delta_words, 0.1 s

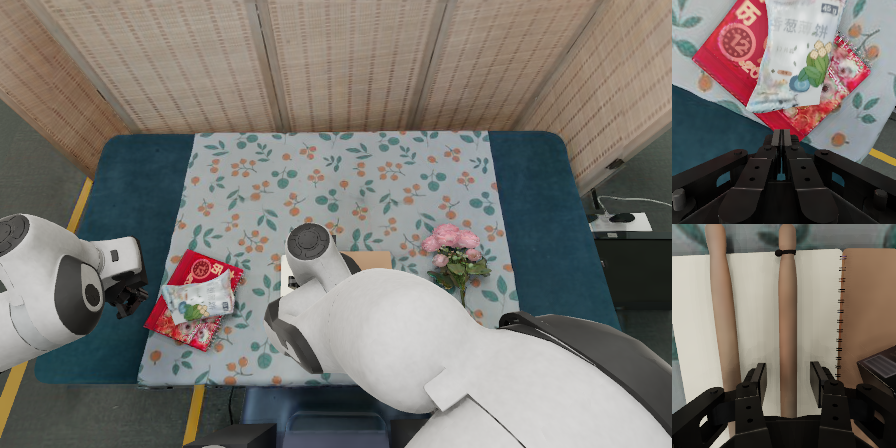R -50 845 202, 0 100 0, 100 0 4, 38. L -424 726 161, 0 100 0, 39 0 -92, 1. Camera 878, -1 91 41, 100 1 0

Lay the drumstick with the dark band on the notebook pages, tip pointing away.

R up 29 close 1 L right 0 tipaway 0 open 40
